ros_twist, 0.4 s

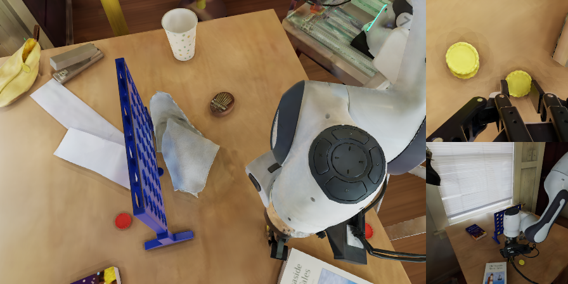R 567 94 15, 1 0 -100, 81 58 1, 30. Camera 714 81 587, -30 -32 -90, -73 68 -1

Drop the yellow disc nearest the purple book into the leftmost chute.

twist: {linear: {x: 0.000, y: -0.004, z: 0.182}, angular: {x: -0.03, y: -0.04, z: 0.00}}
gripper: {position: 0.000}
